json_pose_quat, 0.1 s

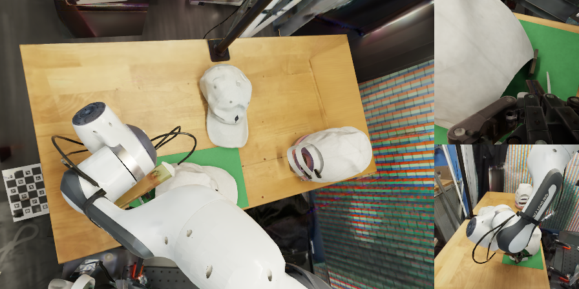R 371 159 33, -41 -52 -75, -67 73 -14, 0. Camera 383 292 886, 19 -35 -92, 15 -91 38
{"arm": {"position": [0.371, 0.159, 0.033], "rotation": [0.298, 0.316, -0.881, 0.187], "gripper": 0.000}}

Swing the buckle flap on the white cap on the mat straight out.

{"arm": {"position": [0.365, 0.160, 0.027], "rotation": [0.286, 0.372, -0.860, 0.202]}}
